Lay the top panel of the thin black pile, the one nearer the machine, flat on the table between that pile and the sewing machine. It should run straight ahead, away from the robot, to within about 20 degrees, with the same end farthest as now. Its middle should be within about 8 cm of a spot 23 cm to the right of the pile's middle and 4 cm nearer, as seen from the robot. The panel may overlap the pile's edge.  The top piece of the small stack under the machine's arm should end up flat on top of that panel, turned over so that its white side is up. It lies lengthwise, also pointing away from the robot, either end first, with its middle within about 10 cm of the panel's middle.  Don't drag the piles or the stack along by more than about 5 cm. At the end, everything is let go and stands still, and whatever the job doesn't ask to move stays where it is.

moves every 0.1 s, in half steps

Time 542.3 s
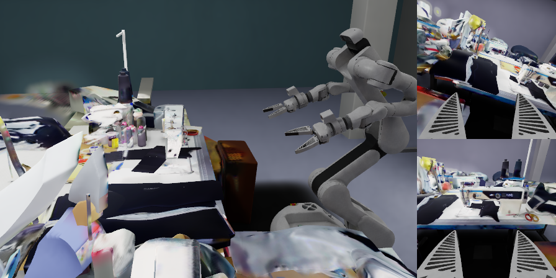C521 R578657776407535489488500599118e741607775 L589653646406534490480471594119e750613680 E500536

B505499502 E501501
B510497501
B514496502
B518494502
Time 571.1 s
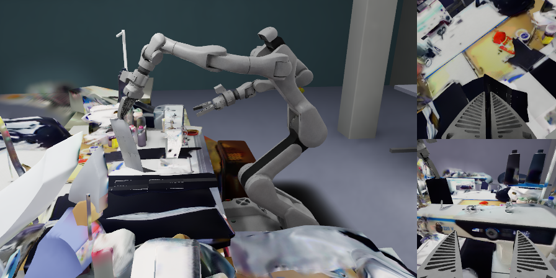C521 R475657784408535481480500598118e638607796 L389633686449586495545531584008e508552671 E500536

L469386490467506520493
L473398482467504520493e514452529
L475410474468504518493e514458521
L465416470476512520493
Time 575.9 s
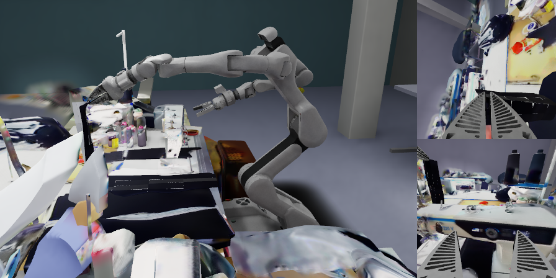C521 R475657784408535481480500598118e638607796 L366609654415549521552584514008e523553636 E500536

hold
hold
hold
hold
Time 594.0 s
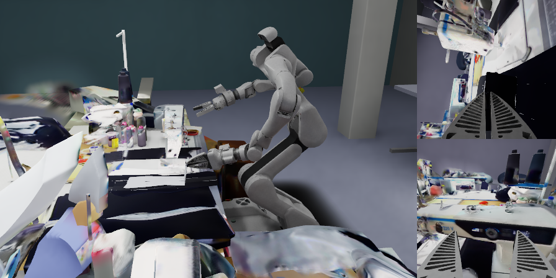C521 R475657784408535481480500598118e638607796 L473692673407530521532594508007e565595611 E500536

L540544502502500488493
L537544499502500488493
L535544497500498488492
L535544497500498488492
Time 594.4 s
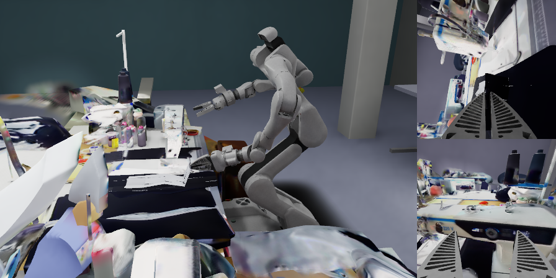C521 R475657784408535481480500598118e638607796 L477695675408532523535593510008e565596611 E500536

L534546495500498488492
L530544492500498490492
L520530494499498494493
L513514498501498496493
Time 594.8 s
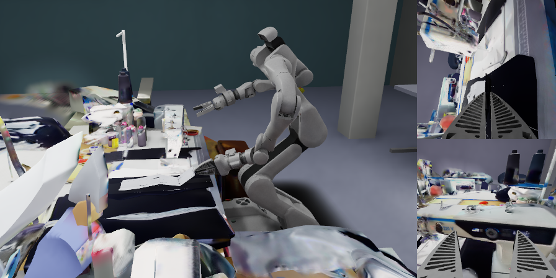C521 R475657784408535481480500598118e638607796 L482702674410537522540591510007e565597611 E500536

L511512498
L509512498499500496493e489500502
L511514498
L497504495
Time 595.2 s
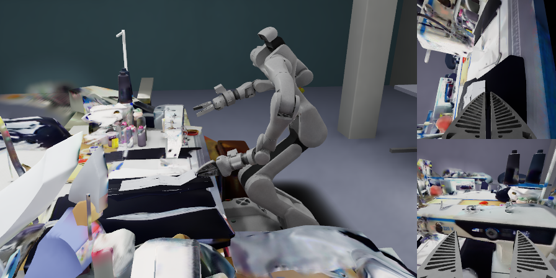C521 R475657784408535481480500598118e638607796 L484704675411539522542590510007e564598612 E500536

L501506494
L501506494
L499504496
L499502496
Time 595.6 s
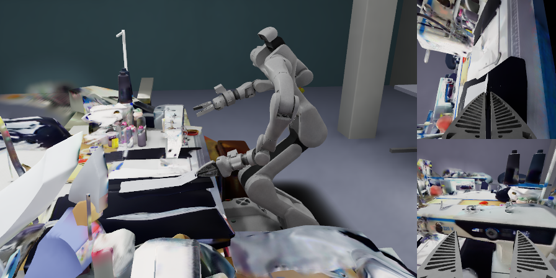C521 R475657784408535481480500598118e638607796 L484705675411539522542590510007e564598612 E500536

L499502496
L499502494
hold
hold
hold
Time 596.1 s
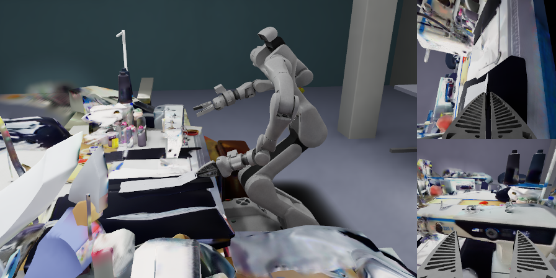C521 R475657784408535481480500598118e638607796 L484705674411539522542590510007e564598612 E500536

L500500498500500498514
hold
hold
L499500506502500500490
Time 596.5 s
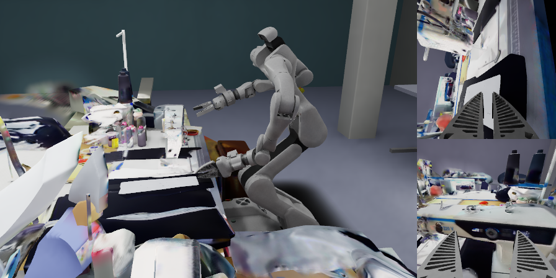C521 R475657784408535481480500598118e638607796 L484705673411540521542590510016e564598612 E500536

L499500504502500500489
L502502502500500498495
hold
hold
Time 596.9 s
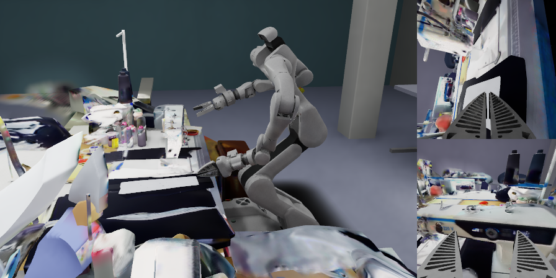C521 R475657784408535481480500598118e638607796 L485705674411540522543590510006e564598612 E500536

hold
L498500500500500500516
L498500500500500500516
L500500500500500500509
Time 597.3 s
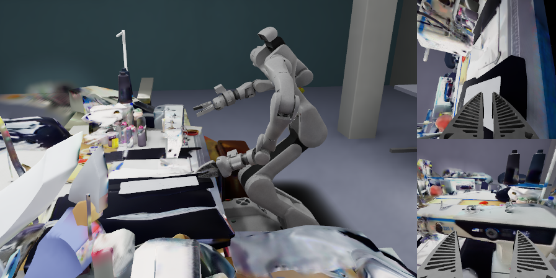C521 R475657784408535481480500598118e638607796 L485705674411540522543590510020e564598612 E500536

hold
hold
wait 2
L504500501500500500509
L508500502500500500509
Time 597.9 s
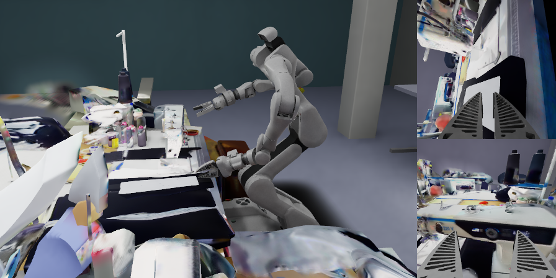C521 R475657784408535481480500598118e638607796 L485705674411540522543590511026e564598612 E500536

L516496501500498500506
L524492503500496498500
L528486504501492496500
L524478501501486494500
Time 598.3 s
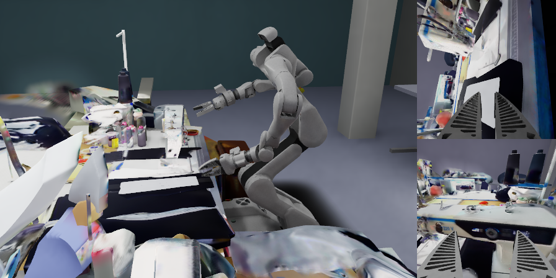C521 R475657784408535481480500598118e638607796 L489702675411541518544589513029e567597611 E500536

L519470498502478490500
L515464495502474488500
L509464498502478492500
L506472499502480492500
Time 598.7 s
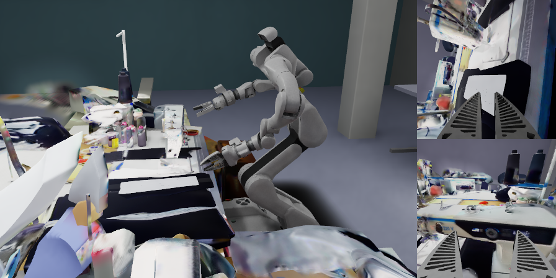C521 R475657784408535481480500598118e638607796 L491695673412547504546586522029e569597611 E500536

L505488503501490494500
L506498509
L504504501
hold
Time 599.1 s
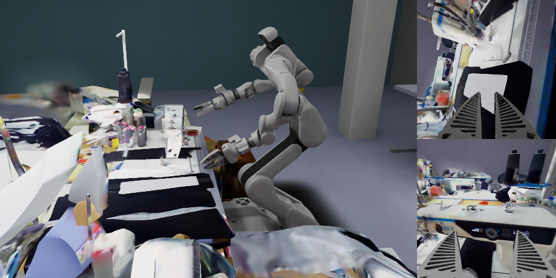C521 R475657784408535481480500598118e638607796 L492694674412548502547585523029e568597611 E500536

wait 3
L474502497505496497500
L449500492510494492500
L432494494512494490500
L424490491514492491500
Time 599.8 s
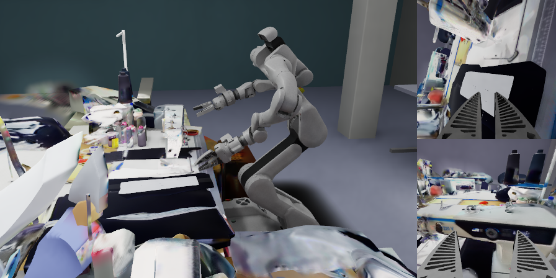C521 R475657784408535481480500598118e638607796 L482695672416554501552580530029e566593610 E500536

L428490494514492491500
L428492492514494491500
L424494493514494491500
L420492490514492491500
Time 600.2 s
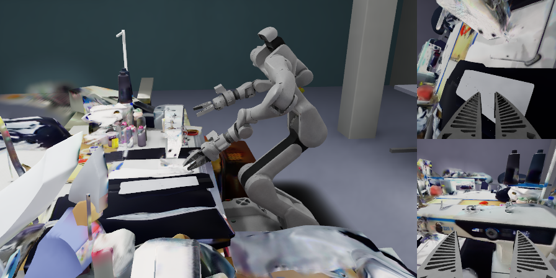C521 R475657784408535481480500598118e638607796 L469694670421561502556572541029e561586610 E500536

L449492498509496494500
L449492500509494494500
L435498497515490489500
L425494499514492491500
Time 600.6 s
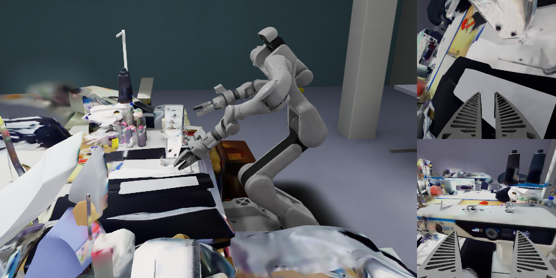C521 R475657784408535481480500598118e638607796 L457694668425566503559564550029e555582611 E500536

L426498501516488491500
L424500503520482490500
L444498507516488493500
L445502509516486493500
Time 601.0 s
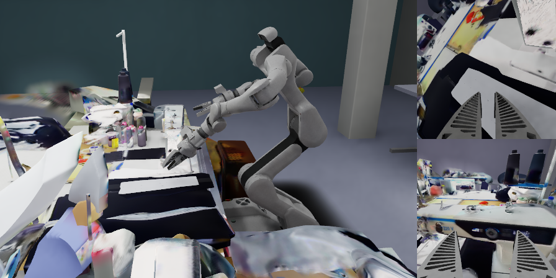C521 R475657784408535481480500598118e638607796 L445694668430571503557554562029e547580614 E500536

L436508512520476490500
L426506514522474490500e450516527
L430512514525474489500e453522529
L440528512526474485500
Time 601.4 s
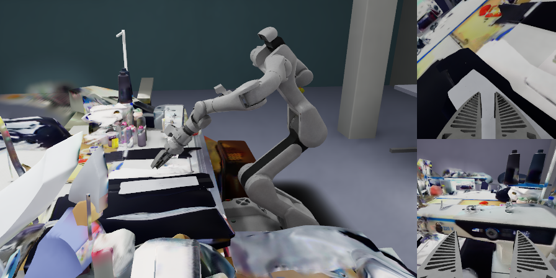C521 R475657784408535481480500598118e638607796 L431695669435576502547538580029e537582620 E500536

L436522514523474486500
L429514516523472488500
L431514519522472490500
L432516523522472492500
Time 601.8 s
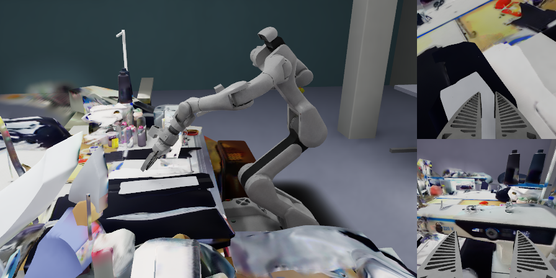C521 R475657784408535481480500598118e638607796 L417698671441581502531521593029e527585628 E500536

L434520525522470494500
L433524529519468498500e456542558
L441524529516468499500e462544558
L472530527511480498500
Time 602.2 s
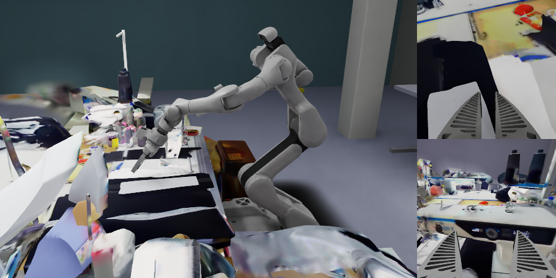C521 R475657784408535481480500598118e638607796 L405702674442582499511509599029e519591638 E500536

L473522521509484498500
L468514518510482500500
L468510518508484500500
L476512516506486499500
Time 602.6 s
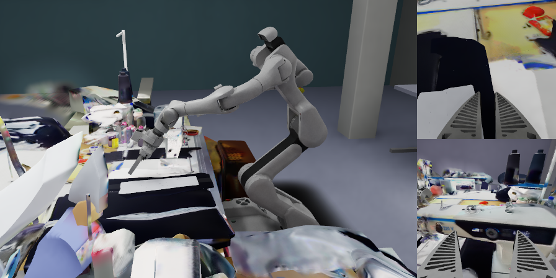C521 R475657784408535481480500598118e638607796 L400705677443582497501504600029e515593646 E500536

L483506513504490501500
L487506512504492501500
L488504510506492501500
L486504509506492501500
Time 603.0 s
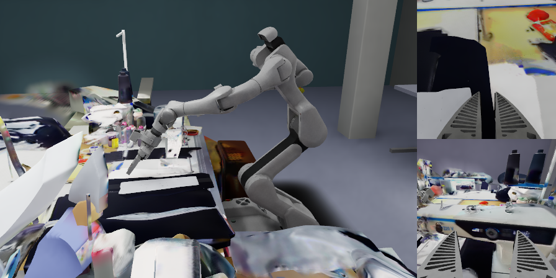C521 R475657784408535481480500598118e638607796 L397705678443582496496502600029e513594649 E500536

L488506508504494499500
L488504508504494499500
L488502510504494501500
L490502510504494501500
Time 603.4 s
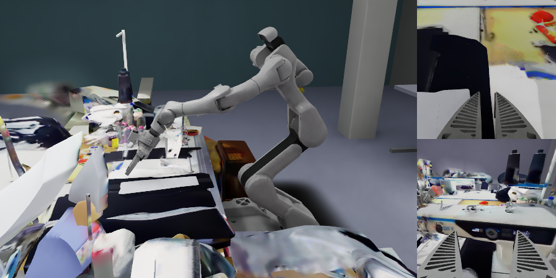C521 R475657784408535481480500598118e638607796 L395706679444582495492500600029e512595653 E500536

L494500509
L497500504
hold
hold
L497500504
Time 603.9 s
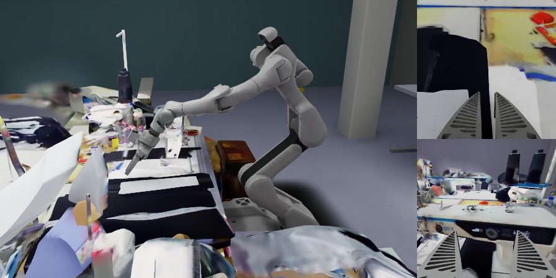C521 R475657784408535481480500598118e638607796 L395706679444582495491499600029e511595653 E500536

hold
hold
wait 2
L500506502
L499510504
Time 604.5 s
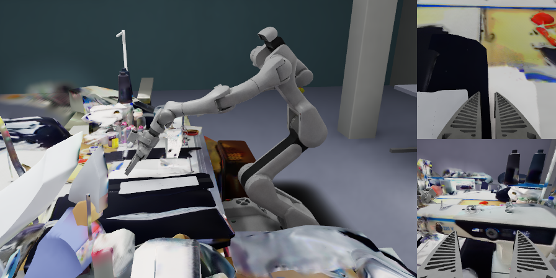C521 R475657784408535481480500598118e638607796 L394707680444582495490499599029e511595654 E500536

L501514504
L499514506
L499514504
L499512504
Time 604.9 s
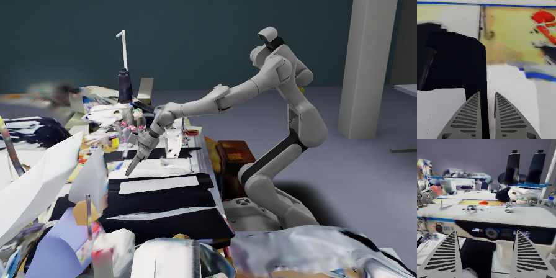C521 R475657784408535481480500598118e638607796 L394709681444583496490498599029e511596656 E500536

L500514502
L500514502
L500512500
L498512500
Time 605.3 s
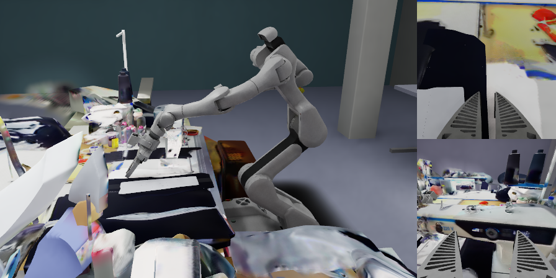C521 R475657784408535481480500598118e638607796 L395711681444583496490498599029e511597657 E500536

L498512498
L500510500
L500512500
L498514500
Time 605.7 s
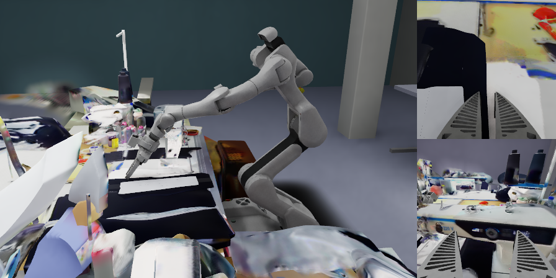C521 R475657784408535481480500598118e638607796 L394713681443582496490498599029e510598658 E500536

L500512500
L500500500500500500500
L500500500
hold
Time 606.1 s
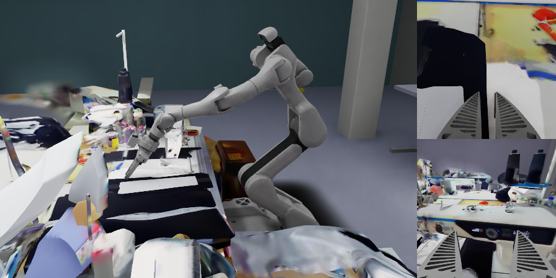C521 R475657784408535481480500598118e638607796 L393713681443582495489498599029e510598659 E500536

hold
L502504500500500500485
L502504500500500500485
L502506500500500500478
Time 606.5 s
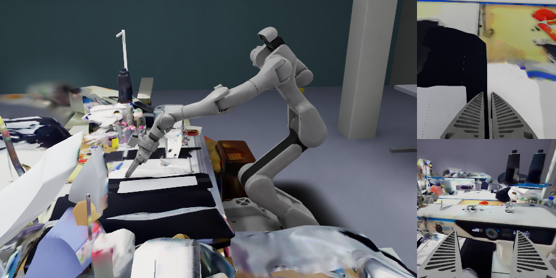C521 R475657784408535481480500598118e638607796 L393713681443582496489498599011e510598659 E500536

L500506498500500500486
L500506498500500500492
L500504498498500500492
L502504498498502500492
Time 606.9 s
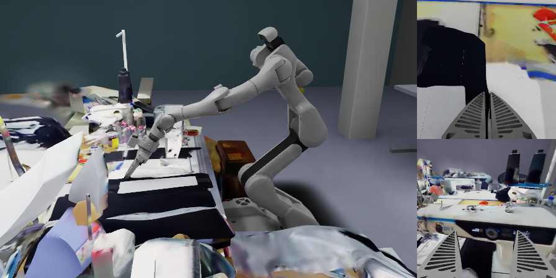C521 R475657784408535481480500598118e638607796 L393713681443582495489498599008e510598659 E500536

hold
hold
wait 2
L501500504504500499492
L502496511509502498492
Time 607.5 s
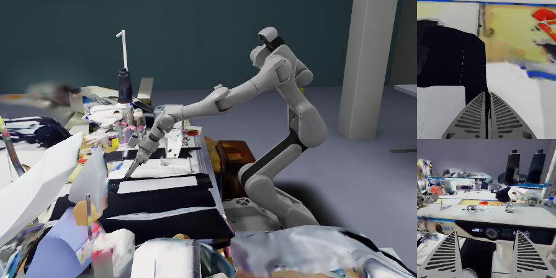C521 R475657784408535481480500598118e638607796 L393713682443582497490497599008e510598659 E500536

L505494517513502497492
L506494522515502495492
L507494528517502495492
L506492530519500496492
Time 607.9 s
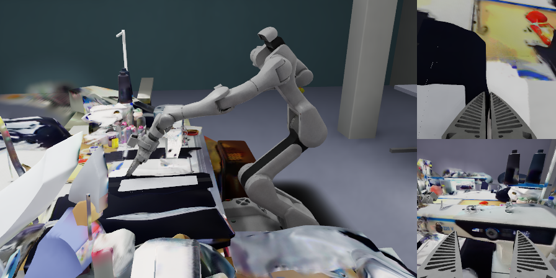C521 R475657784408535481480500598118e638607796 L394712687445583507491486599008e511597657 E500536

L506492532519500498492
L505494527516500499492
L504500521511500498492
L503500517509500498492
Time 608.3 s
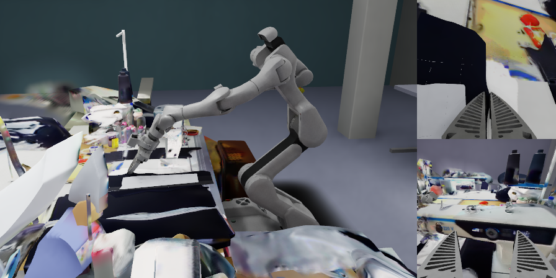C521 R475657784408535481480500598118e638607796 L395711691445583514491477597008e511597655 E500536

L504498521511500498492
L502496521510500500492
L503498515508500500492
L502498509
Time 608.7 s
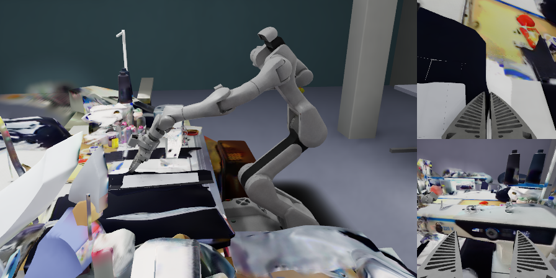C521 R475657784408535481480500598118e638607796 L396711694446582519491472595008e512598655 E500536

L500498510506500499492
L501498515506500499492
L502498513506500499492
L502498513506500499492
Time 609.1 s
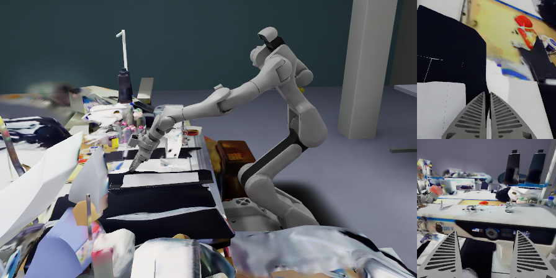C521 R475657784408535481480500598118e638607796 L396710696446581522491468594008e512598655 E500536

L500498508
hold
hold
hold
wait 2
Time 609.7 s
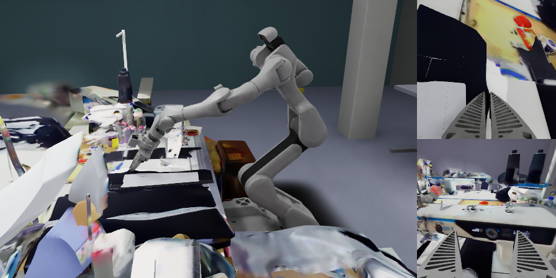C521 R475657784408535481480500598118e638607796 L396710696446581523491467594008e512598655 E500536

hold
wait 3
L500500500500500500514
hold
hold
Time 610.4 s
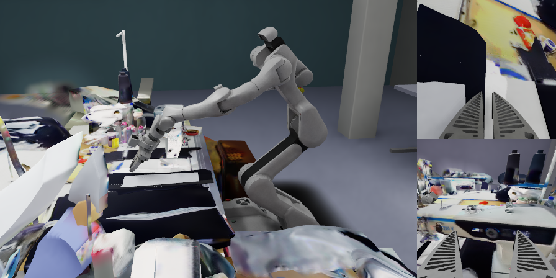C521 R475657784408535481480500598118e638607796 L396710697446581523491467594019e512598655 E500536

L500502498500500500491
L500502498500500500489
L500502500500500500494
hold
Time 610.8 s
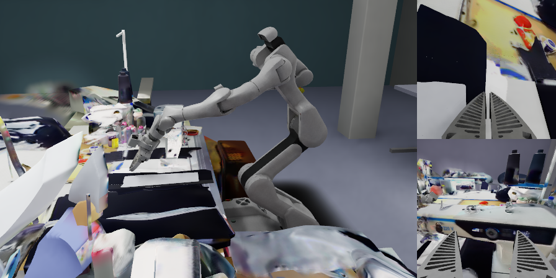C521 R475657784408535481480500598118e638607796 L396710696446581523491467594008e512598654 E500536

hold
hold
L500500500500500500520
L500500500500500500520
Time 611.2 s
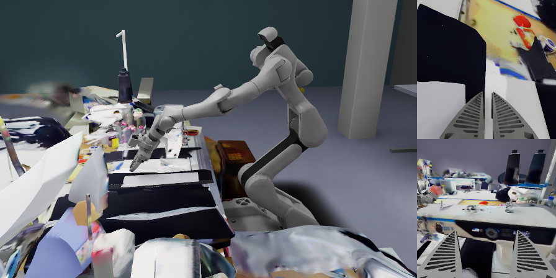C521 R475657784408535481480500598118e638607796 L396710697446581523491467594021e512598654 E500536

L501494496500500500517
L501486494500500500508
L507472485
L512460480
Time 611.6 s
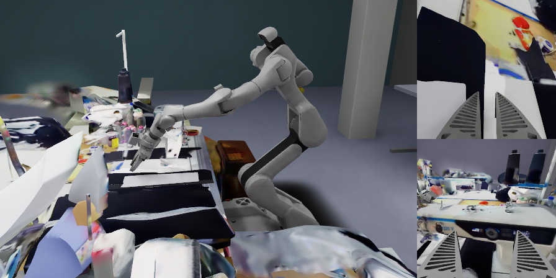C521 R475657784408535481480500598118e638607796 L397707696446581524491466594032e514597649 E500536

L520448463495500503500
L530442453495500505500
L542438435494500509500
L552440423494498511500
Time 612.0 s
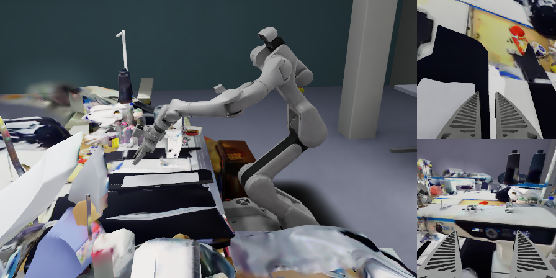C521 R475657784408535481480500598118e638607796 L404694687443579522493469595032e524595634 E500536

L558440416492498511500e590498410
L560440414492498511500e594494421
L568454418490500510500
L565454419490500510500
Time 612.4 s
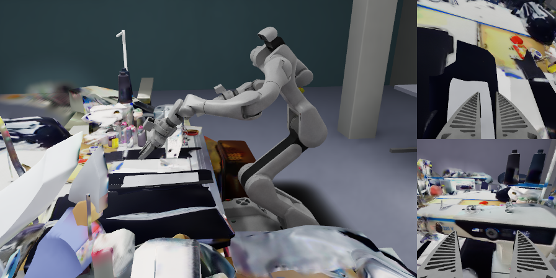C521 R475657784408535481480500598118e638607796 L416681673436575518496473596032e541592619 E500536

L547454430492498509500
L539462440494498507500
L519480467497498505500
L505496487
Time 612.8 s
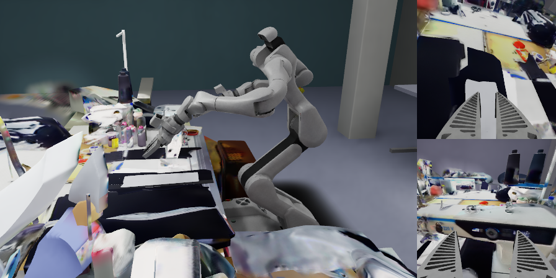C521 R475657783408535481480500598118e637607796 L422675664433573515496476597032e552588613 E500536

hold
L499498496
L499498496
hold
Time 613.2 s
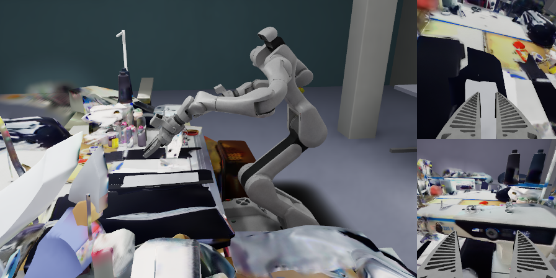C521 R475657783408535481480500598118e637607796 L422675664433572515496476597032e552588613 E500536

hold
hold
hold
hold
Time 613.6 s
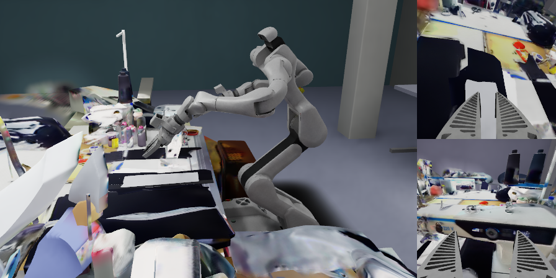C521 R475657783408535481480500598118e637607796 L422675664433572515496476597032e552588613 E500536

hold
hold
hold
hold
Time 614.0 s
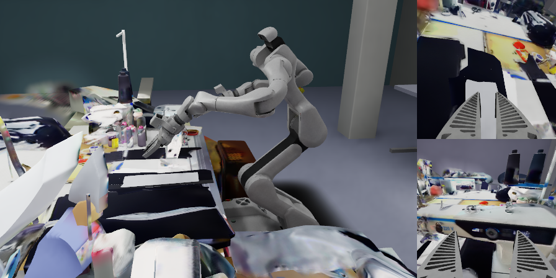C521 R475657783408535481480500598118e637607796 L422675664433572515496476597032e552588613 E500536

hold
hold
hold
hold
